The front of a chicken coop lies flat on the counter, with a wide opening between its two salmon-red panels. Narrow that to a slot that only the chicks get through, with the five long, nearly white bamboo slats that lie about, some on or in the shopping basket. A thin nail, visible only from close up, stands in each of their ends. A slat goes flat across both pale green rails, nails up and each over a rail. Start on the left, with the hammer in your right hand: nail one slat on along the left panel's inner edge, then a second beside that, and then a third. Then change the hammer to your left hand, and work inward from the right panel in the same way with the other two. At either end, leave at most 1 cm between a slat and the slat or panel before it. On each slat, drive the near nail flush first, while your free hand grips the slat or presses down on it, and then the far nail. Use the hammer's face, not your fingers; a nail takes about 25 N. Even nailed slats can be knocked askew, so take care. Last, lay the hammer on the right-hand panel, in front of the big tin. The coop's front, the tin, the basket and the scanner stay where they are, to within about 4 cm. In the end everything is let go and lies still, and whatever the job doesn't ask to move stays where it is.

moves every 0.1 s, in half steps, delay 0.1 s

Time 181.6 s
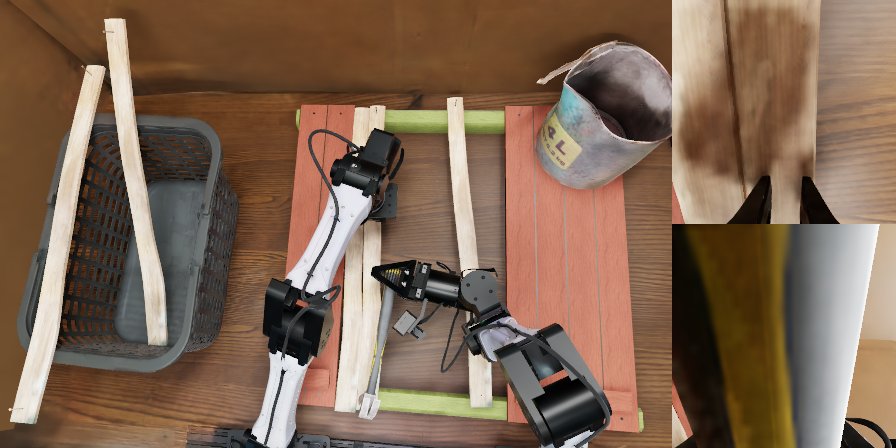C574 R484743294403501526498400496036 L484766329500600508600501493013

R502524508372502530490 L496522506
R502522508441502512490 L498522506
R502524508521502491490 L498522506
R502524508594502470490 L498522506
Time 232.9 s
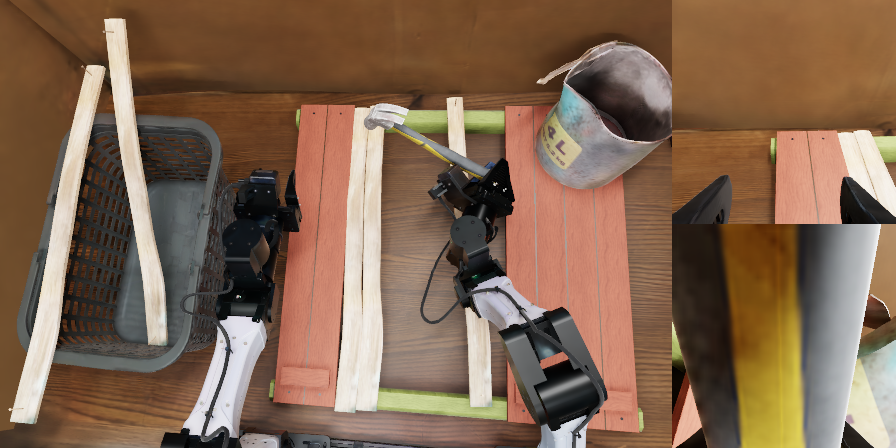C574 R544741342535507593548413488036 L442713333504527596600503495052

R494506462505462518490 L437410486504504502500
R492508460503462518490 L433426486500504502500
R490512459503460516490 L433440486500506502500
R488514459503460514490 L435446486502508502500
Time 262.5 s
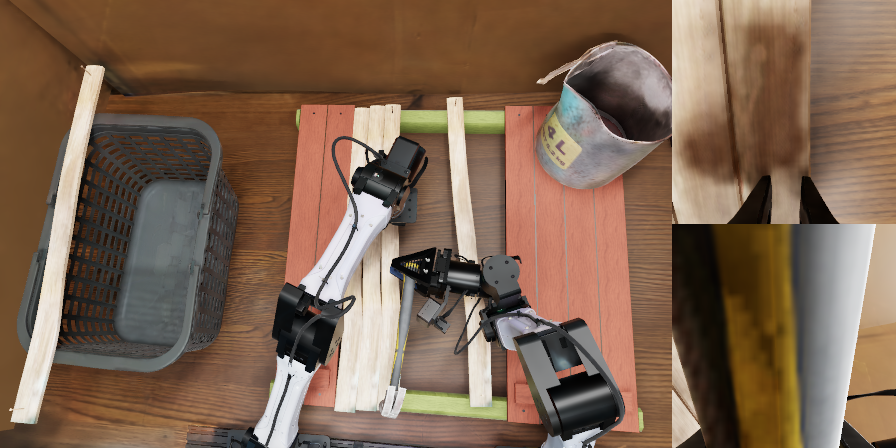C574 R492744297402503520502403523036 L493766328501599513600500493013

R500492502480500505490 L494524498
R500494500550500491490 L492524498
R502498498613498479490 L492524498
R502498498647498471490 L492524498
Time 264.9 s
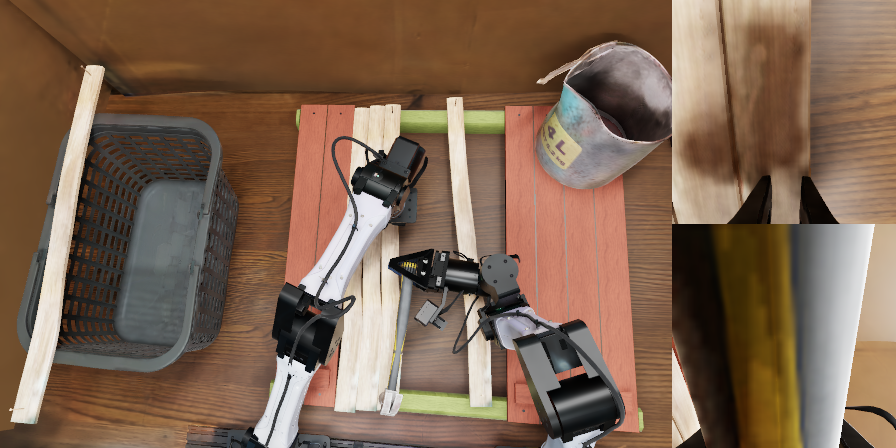C574 R492743297402502520500400507036 L493766328501599513600499493013

R504514498442500509490 L492524498
R502516498526500494490 L494524498
R502516500599500480490 L492524498
R504516500639500472490 L492524498
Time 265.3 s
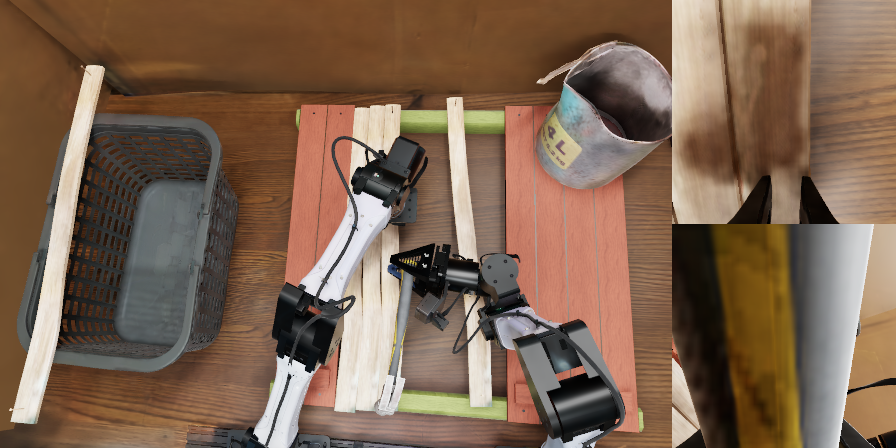C574 R492742297402501520503402518036 L493766328501599513600499493013

R504520498561500484490 L492524498
R502520498476500501490 L494524498
R504518498415500515490 L494524498
R504518498371500524490 L494524498
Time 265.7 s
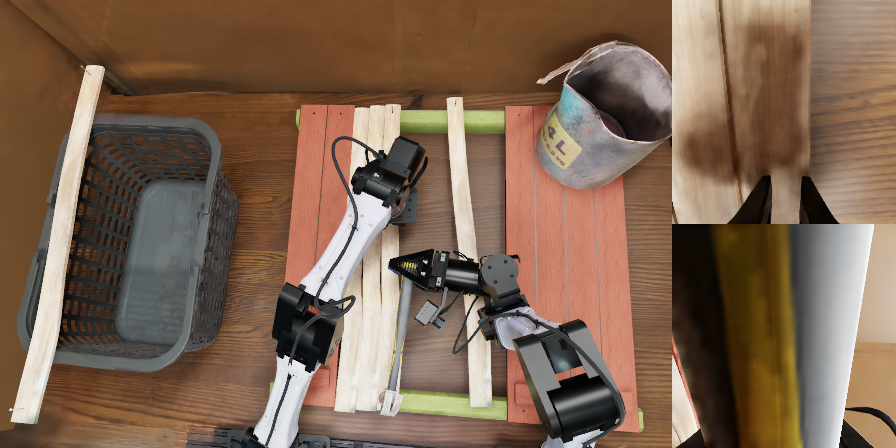C574 R492742297402501520500400506036 L493766328501599513600499493013

R504520498440500510490 L494524498
R504520500524500493490 L492524498
R504522500597500478490 L492524498
R504522500637500472490 L492524498
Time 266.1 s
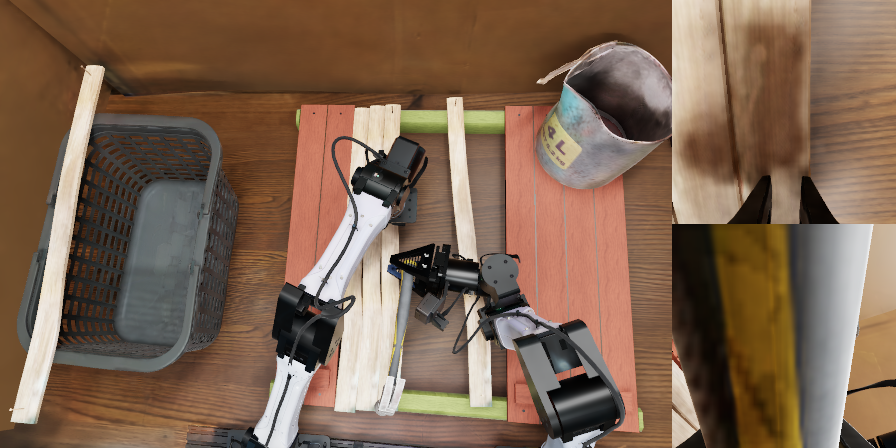C574 R492742297402501520502402517036 L493766328501599513600499493013

R504522498561500486490 L492524498
R504522498474500504490 L492524498
R504524500411500515490 L494524498
R504526500369500522490 L494524498
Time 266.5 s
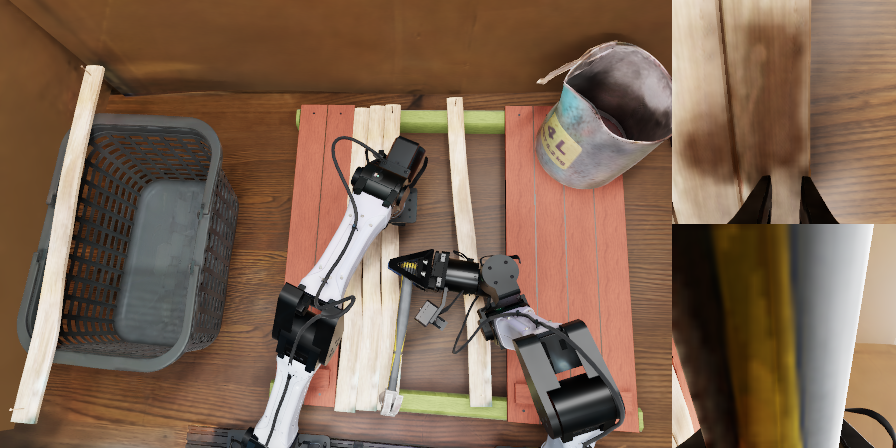C574 R492742297402501520500400505036 L493766328502599513600499493013

R504526500438500510490 L492524498
R504526500522500493490 L492524498
R504528500595500478490 L492524498
R504528500636500470490 L492524498
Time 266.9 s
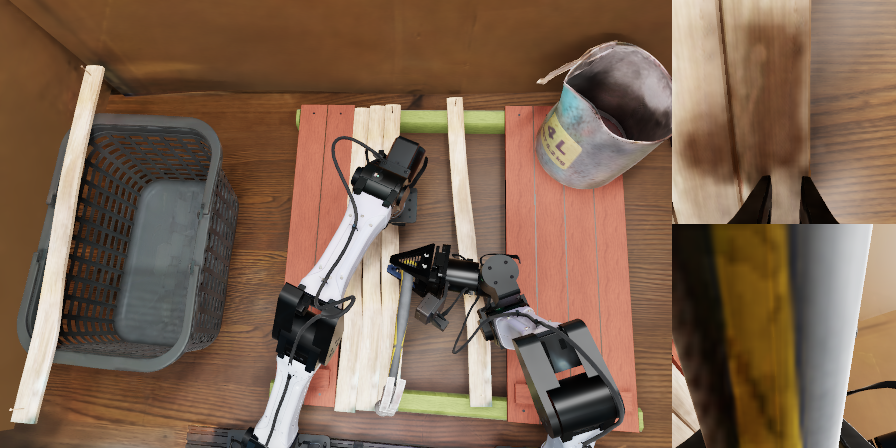C574 R492742297402501520503402517036 L493766328502599513600499493013

R504528500559500484490 L492524498
R504526500474500502490 L494524498
R504526500411502515490 L492524498
R504526500369502524490 L492524498
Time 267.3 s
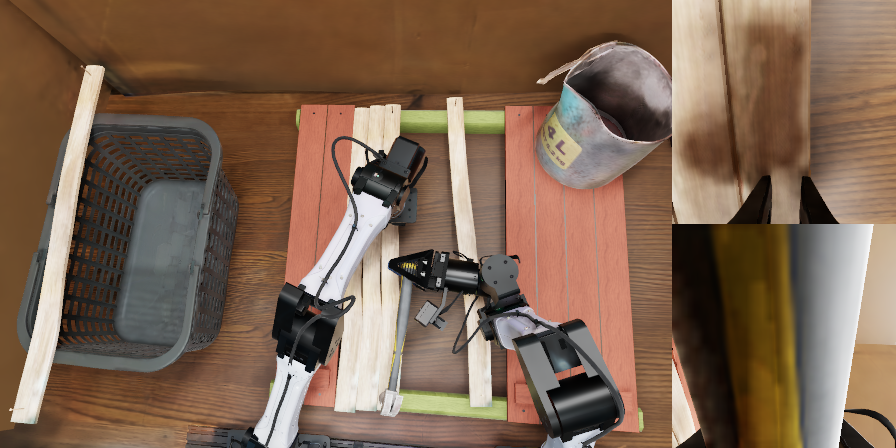C574 R492742297402501520500400505036 L493766328502599513600499493013

R504526500438502510490 L492524498
R504528500522500493490 L492524498
R504528500595500478490 L492524498
R504528500634500470490 L494524498
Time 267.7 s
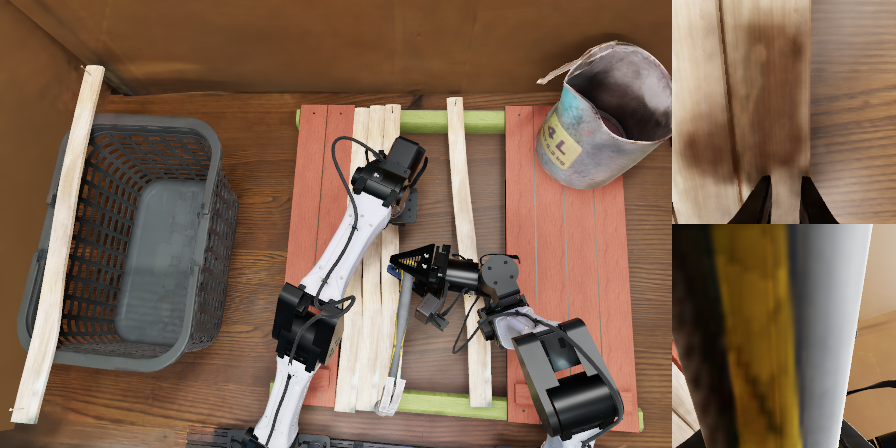C574 R492742297402501520503401517036 L493766328502599513600499493013

R504528500559500484490 L494524498
R504528498474500502490 L492524498
R504526498411500515490 L492524498
R504526498369500524490 L494524498
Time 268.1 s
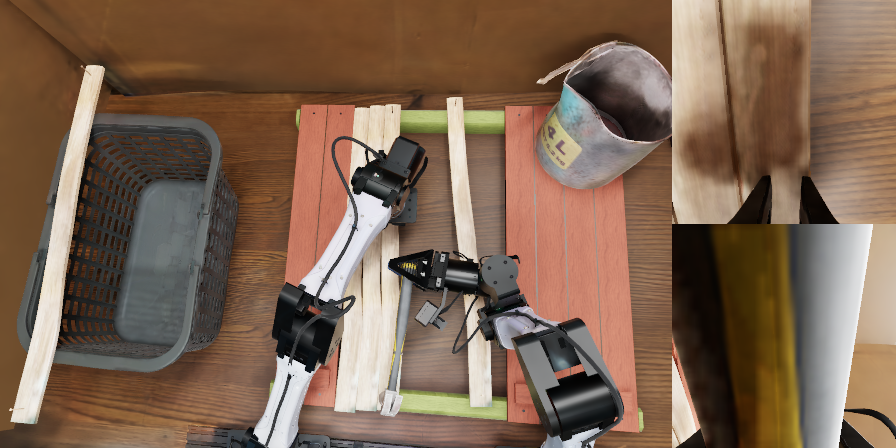C574 R492742297402501520500400505036 L493766328502599513600499493013

R504526500438500510490 L492524498
R504528500520500493490 L492524498
R504528500595500478490 L494524498
R504528500634500470490 L492524498
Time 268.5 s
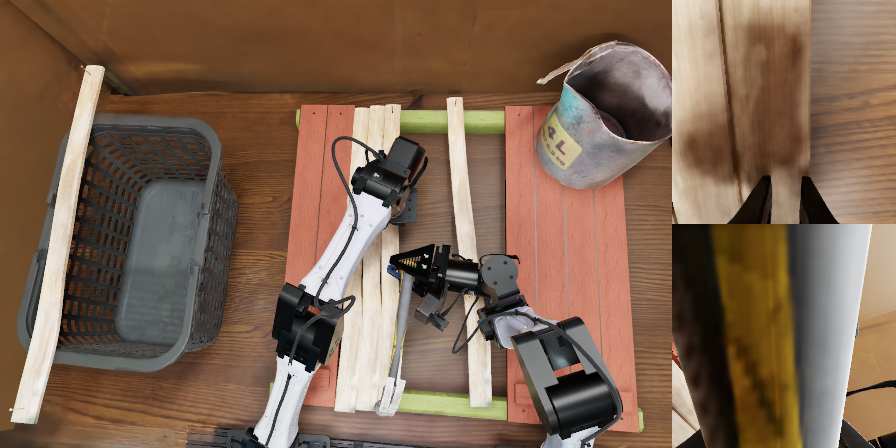C574 R492743297402501520503402517036 L493766328502599513600499493013

R504528500559500484490 L492524498
R504528498474500502490 L492524498
R504526498411502515490 L492524498
R504526500369502524490 L492524498
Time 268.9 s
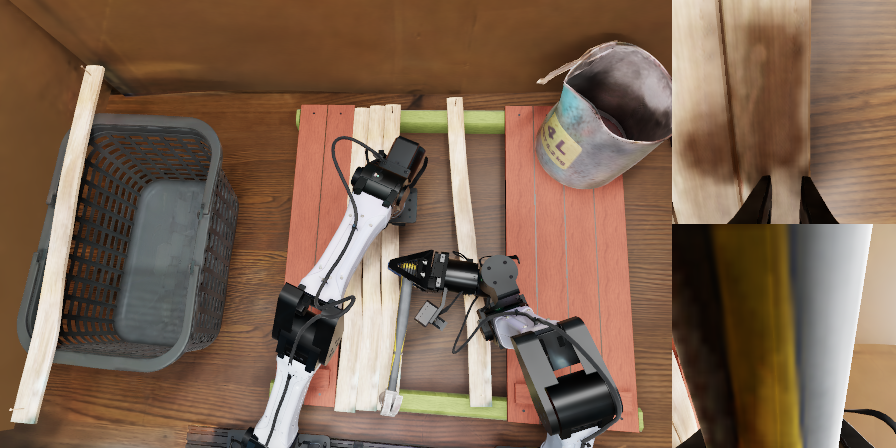C574 R491743297402501520500400505036 L493766328502599513600499493013

R504526500438502510490 L492524498
R504528498520500493490 L492524498
R504528498595500478490 L494524498
R504528498634500470490 L492524498
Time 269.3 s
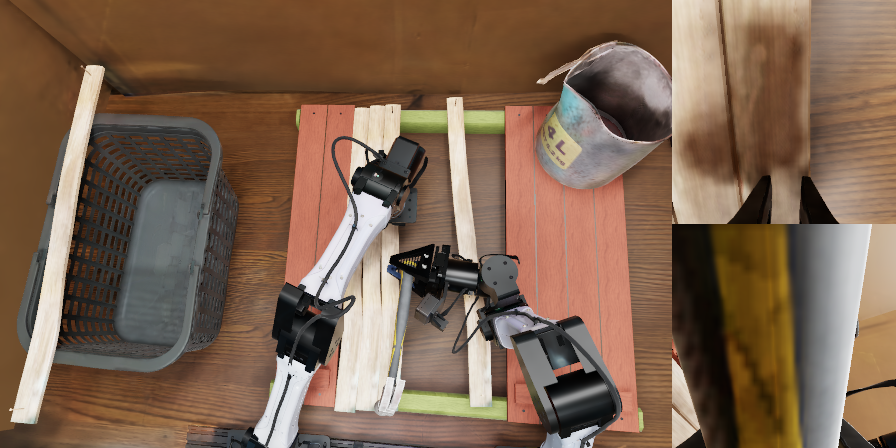C574 R491743297402500520503402517036 L493766328502599513600499493013

R504528498559500484490 L492524498
R504528498474500502490 L492524498
R504528498458500504490 L492524498
R504528498462500504490 L492524498
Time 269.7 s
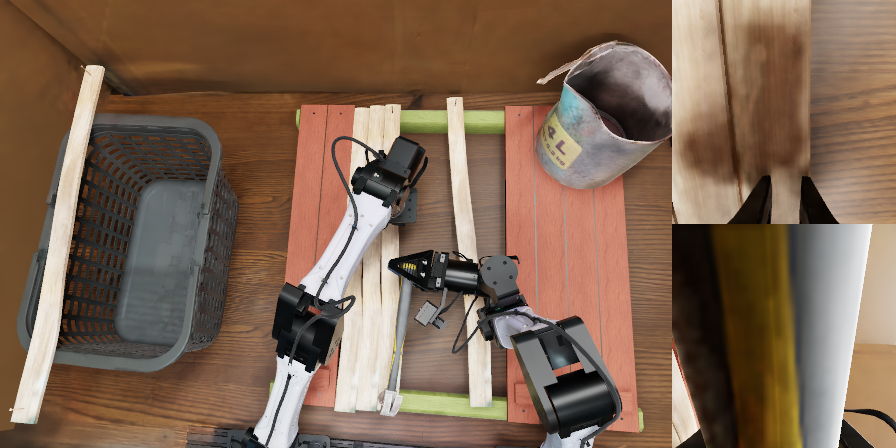C574 R491743297402501520500400502036 L493766328502599513600499493013

R504526498476500501490 L492524498
R504528498486500499490 L494524498
R504526498490500499490 L494524498
R504526498492500498490 L492524498
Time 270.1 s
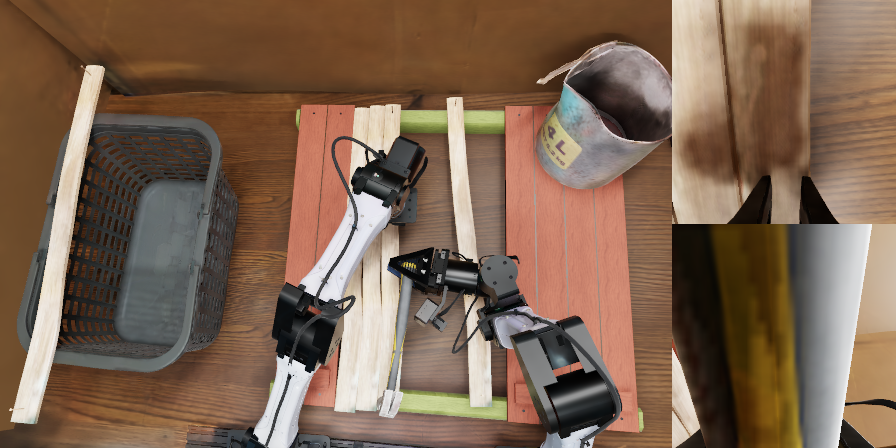C574 R491744297402501520501400509036 L493766328502599513600499493013

R504522498 L492524498
R504514498 L492524498
R504508498 L492524498
R504504498 L492524498
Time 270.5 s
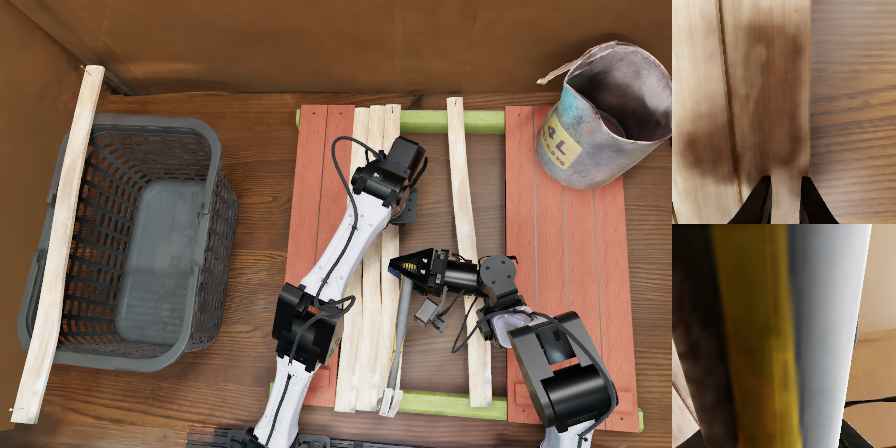C574 R491746297402502520500401511036 L493766328502599513600499493013

R504504496 L492524498
R502504496 L494524498
R504504498488500501490 L492524498
R506504500474500504490 L494524498
R506504500442500509490 L492524498
R506504500413500515490 L492524498
